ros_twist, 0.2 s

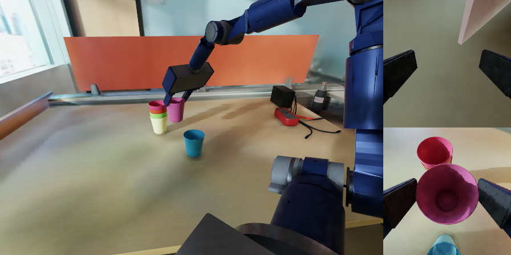R 544 -540 180, 61 -17 -77, -27 -96 -1, 76. L 566 384 -516, 74 0 -67, 0 -100 -1, 86. Base. Head -53 28. Camera 89 -41 421, 53 -70 -47, -80 -60 0

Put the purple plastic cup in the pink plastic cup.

right_twist: {linear: {x: 0.000, y: -0.001, z: 0.039}, angular: {x: 0.00, y: 0.00, z: 0.00}}
right_gripper: {position: 0.072}
left_twist: {linear: {x: 0.000, y: 0.000, z: 0.000}, angular: {x: 0.00, y: 0.00, z: 0.00}}
left_gripper: {position: 0.086}
cmd_vel: {linear: {x: 0.000, y: 0.000}, angular: {z: 0.00}}
head: {pan: 0.00, tilt: 0.00}
